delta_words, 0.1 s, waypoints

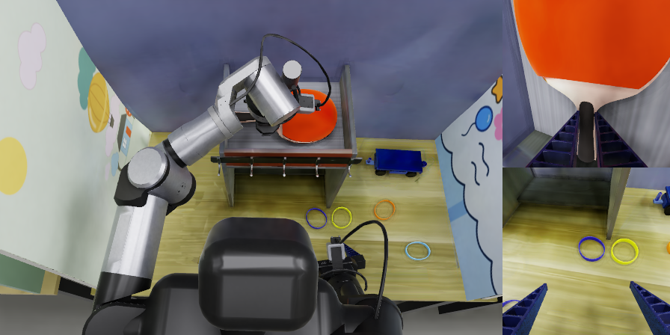R 194 1152 261, -12 59 80, 99 0 15, 103. L 24 899 543, 6 93 35, 3 35 -93, 20. Camera 1255, -1 91 41, 100 2 0

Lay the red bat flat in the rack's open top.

R right 18 down 7 away 17 close 42 L down 1 tipaway 0 open 27
